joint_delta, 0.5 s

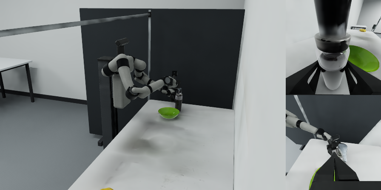R joints -34 25 -46 -115 21 31 -49, 435 168 251, -13 89 -44, 99 16 3, 0. L joints 24 56 7 -108 42 -16 -54, 464 223 97, 53 -84 -11, -84 -54 3, 58. Torso joints 614. Base. Camera 892 -1788 898, -33 88 -34, 94 35 0

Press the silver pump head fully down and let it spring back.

R416396451603469518394500 L588550548460527454462459 B500500502
